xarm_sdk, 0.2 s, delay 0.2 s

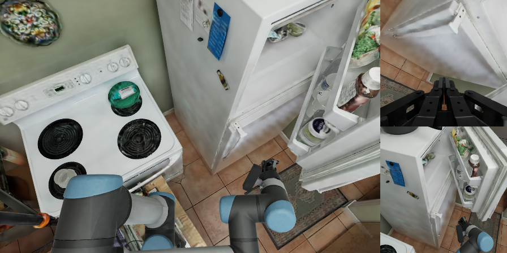R 499 -97 293, 63 30 -72, 69 20 69, 1. Camera 158 -15 1074, 31 28 -91, 68 -74 0
arm.set_servo_cartesian([499.1, -96.8, 293.4, 136.1, -4.6, 110.7])
arm.set_gripper_position(12)

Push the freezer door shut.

arm.set_servo_cartesian([512.7, -235.6, 317.9, 132.5, -2.3, 104.0])
arm.set_gripper_position(0)
